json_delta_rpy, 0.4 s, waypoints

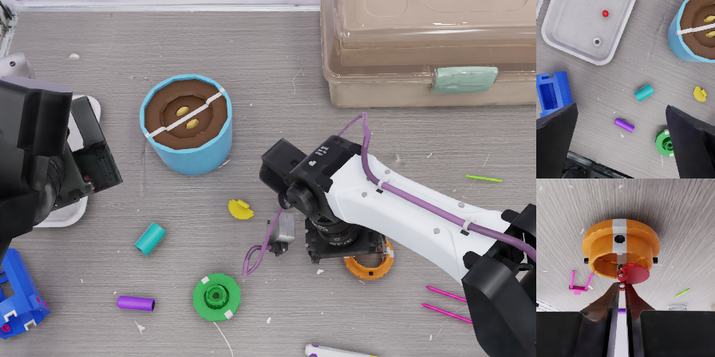R 266 -112 58, 2 -24 -97, 100 3 1, 8. L 281 284 257, 63 28 -73, 40 -92 -1, 90. Camera 0 8 856, 42 4 -90, 2 -100 -4

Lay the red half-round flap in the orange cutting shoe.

{"right": {"position": {"x": -0.6, "y": -4.0, "z": -6.3}, "rotation": {"roll": -0.5, "pitch": 0.6, "yaw": 0.2}, "grip": 0.00}, "left": {"position": {"x": 0.1, "y": 0.0, "z": 0.1}}}
